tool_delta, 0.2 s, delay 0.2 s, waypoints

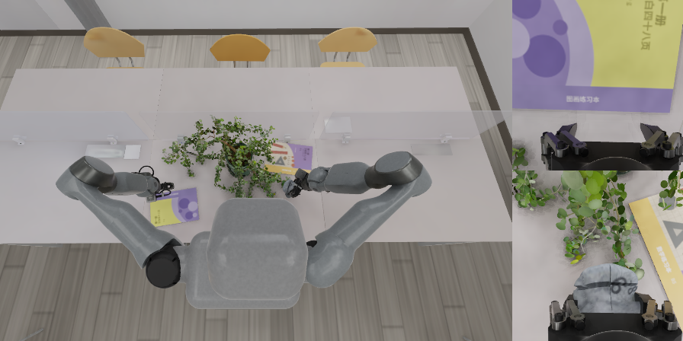R 178 1255 347, -26 96 13, 45 0 89, 70. L -501 1306 357, -4 98 19, -98 0 -20, 89. Camera 1338, 0 94 33, 100 0 0

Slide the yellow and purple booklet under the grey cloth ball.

R501501501500500500493 L517531489493501451500
